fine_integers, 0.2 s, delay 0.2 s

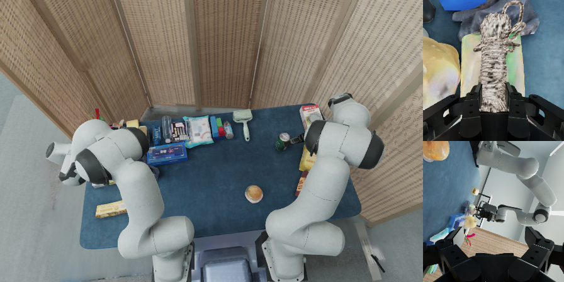R 410 -300 241, -30 95 -6, -34 -4 94, 85. L 374 580 68, 8 -42 -91, -98 -21 1, 30. Camera -147 45 1253, 50 1 -87, -3 -100 -3
40952,-29966,24113,-7269,21550,21339,8460,37443,58026,6819,21931,-17757,4810,3017

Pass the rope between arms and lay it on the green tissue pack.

41864,-30911,23348,-6568,21483,21449,8478,37667,57849,6752,21977,-17732,4849,4240
